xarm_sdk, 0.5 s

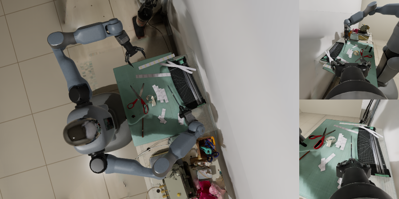R 573 -28 35, -14 54 -83, 97 24 0, 4. L 382 326 194, 28 -77 -58, -94 -35 0, 100. Camera 394 23 1987, -1 3 -100, 96 -28 -2
right.set_servo_cartesian([572.7, -28.2, 35.3, -179.8, -33.9, 103.8])
right.set_gripper_position(32)
left.set_servo_cartesian([382.2, 325.6, 193.6, -180.0, -54.9, -69.8])
left.set_gripper_position(824)

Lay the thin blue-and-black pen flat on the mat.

right.set_servo_cartesian([574.5, -26.8, 22.4, -180.1, -34.0, 103.8])
right.set_gripper_position(0)
left.set_servo_cartesian([382.0, 325.6, 193.3, -180.0, -54.8, -69.8])
left.set_gripper_position(831)
